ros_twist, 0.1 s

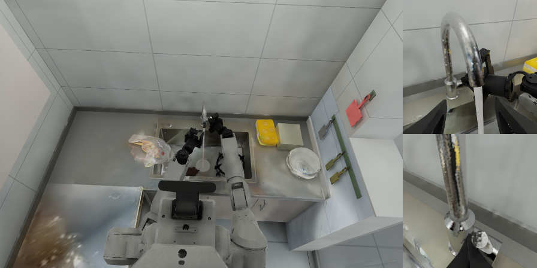R 868 -85 294, 78 56 -28, 58 -82 -1, 0. L 674 -22 434, 91 -39 -16, -39 -92 1, 53. Camera -123 -39 1629, 55 0 -84, 3 -100 2

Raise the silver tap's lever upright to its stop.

right_twist: {linear: {x: 0.033, y: 0.010, z: 0.022}, angular: {x: 0.00, y: 0.00, z: 0.00}}
right_gripper: {position: 0.000}
left_twist: {linear: {x: 0.050, y: -0.039, z: 0.027}, angular: {x: -0.04, y: -0.04, z: -0.04}}
left_gripper: {position: 0.055}
